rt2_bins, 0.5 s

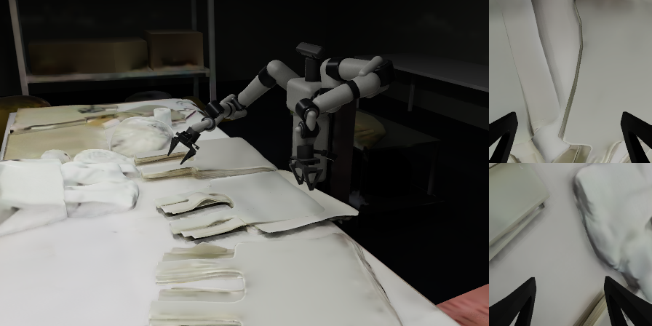R 534 -90 160, 65 8 -76, 67 -53 51, 59. L 203 392 186, 2 17 -99, 7 98 17, 89. Camera 937 1751 820, -33 -88 -34, -94 35 0

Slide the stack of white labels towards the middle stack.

0 138 103 127 138 119 100 85 128 128 128 128 128 128 0
